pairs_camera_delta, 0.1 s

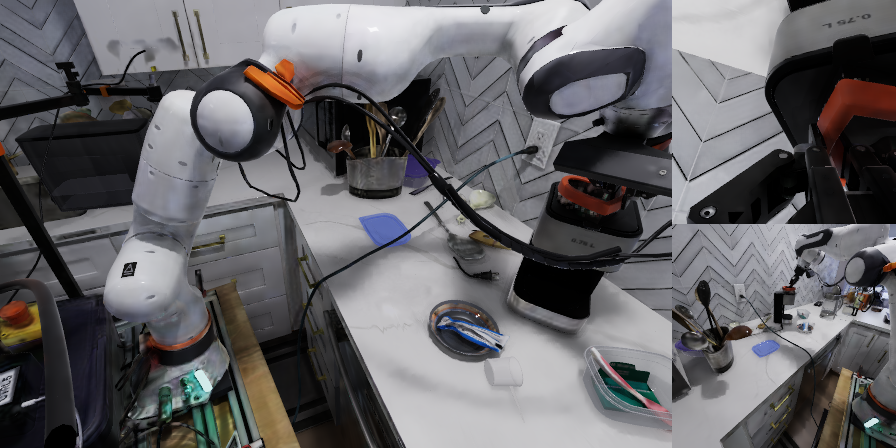R 468 -40 542, 43 58 69, -61 -36 70, 12. Camera 572, -2 -82 -57

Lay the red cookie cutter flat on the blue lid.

position x=-1 y=-3 z=-1 rotation rx=+0.0 ry=-0.1 rz=+0.1 grip=-12
